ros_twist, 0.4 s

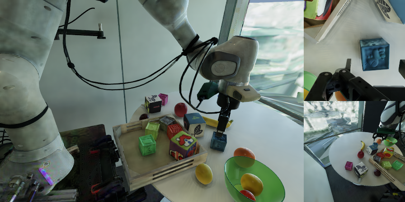R 631 -107 94, 1 -1 -100, 77 64 0, 78. Camera 189 -450 480, 33 81 -48, 93 -36 2

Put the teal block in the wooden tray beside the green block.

twist: {linear: {x: 0.012, y: -0.003, z: -0.019}, angular: {x: 0.00, y: 0.00, z: 0.12}}
gripper: {position: 0.078}
